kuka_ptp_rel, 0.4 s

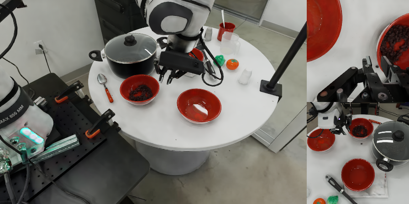R joints -27 30 8 -129 9 147 -66, 461 -123 98, -15 23 -96, -60 75 27, 25. Camera 60 -468 576, 46 47 -75, 69 -72 -3

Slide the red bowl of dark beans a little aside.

PTP_REL {A1 0.60, A2 1.28, A3 0.00, A4 -0.33, A5 0.01, A6 1.61, A7 0.38}
GRIP(25.0)
